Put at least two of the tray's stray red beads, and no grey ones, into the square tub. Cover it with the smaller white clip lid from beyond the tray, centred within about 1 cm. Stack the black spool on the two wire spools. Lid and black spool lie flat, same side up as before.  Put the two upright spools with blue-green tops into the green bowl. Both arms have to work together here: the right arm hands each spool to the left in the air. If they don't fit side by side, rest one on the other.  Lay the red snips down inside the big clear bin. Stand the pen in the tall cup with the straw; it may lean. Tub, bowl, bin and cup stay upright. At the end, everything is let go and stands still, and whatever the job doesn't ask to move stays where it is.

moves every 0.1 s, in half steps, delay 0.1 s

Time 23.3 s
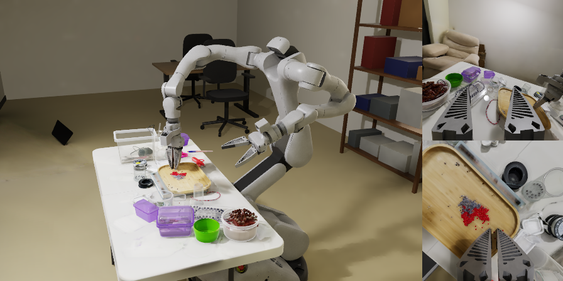C520 R449703713500600501410500543013e480579770 L513659640412538471460471587119e662616708

R501506504
R501508504
R500510506
R502510507
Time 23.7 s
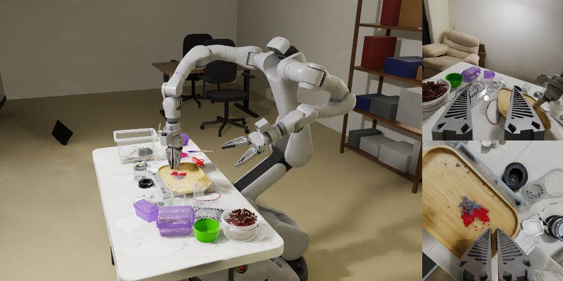C520 R449704713500600500410500543013e480579770 L513659640412538471460471587119e662616708

R502508507
R500500500
hold
hold
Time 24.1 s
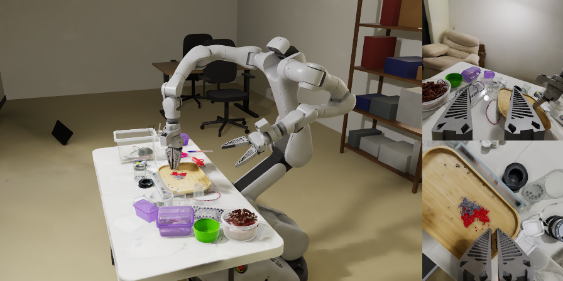C520 R448704712500600500410500543013e480579770 L513659640412538471460471587119e662616708

R503504506
R503506506
R503506506
R501504504500500500487
R501504504500500500487
